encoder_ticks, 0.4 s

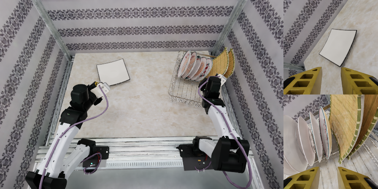R joints -8 63 38 -5 11 33, 347 -381 183, 82 -30 -48, -51 -76 -39, 22. L joints -12 46 46 -25 0 46, 289 229 257, 87 -23 -43, -47 -59 -65, 23. Camera -160 5 952, 49 0 -87, -2 -100 -1
1956,2760,2484,1994,2175,2421,22,1906,2567,2568,1761,2051,2569,23

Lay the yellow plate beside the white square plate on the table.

1831,2781,2451,2122,2116,2301,22,1906,2567,2568,1761,2051,2569,23
